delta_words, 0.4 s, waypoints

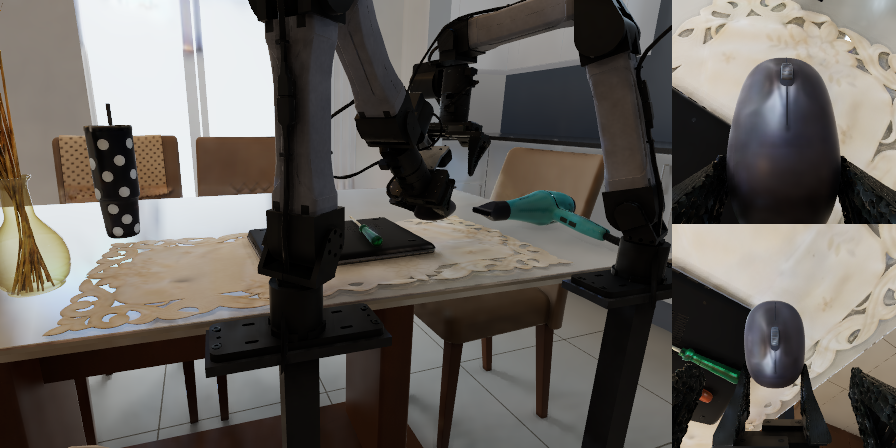R 229 101 820, -6 99 -11, 78 -2 -62, 94. L 186 174 770, 46 68 57, 79 -1 -62, 65. Camera 268, 0 26 97, 100 0 0

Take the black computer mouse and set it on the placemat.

R left 1 down 1 away 2 tipaway 0 close 1 L right 4 up 8 away 6 tipaway 2 tipright 1 close 41
